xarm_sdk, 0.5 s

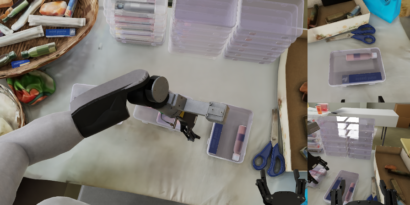R 259 -318 221, 92 26 -28, 28 -96 0, 70. L 353 -114 84, -1 -56 -83, -100 3 -1, 70. Camera 166 -34 1118, 20 6 -98, 27 -96 0
right.set_servo_cartesian([259.1, -317.8, 221.1, 179.6, -73.7, 16.4])
right.set_gripper_position(850)
left.set_servo_cartesian([353.0, -114.5, 84.3, -179.4, -34.3, -92.2])
left.set_gripper_position(850)

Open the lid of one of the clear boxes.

left.set_servo_cartesian([357.5, -122.0, 56.7, -178.8, -37.8, -92.6])
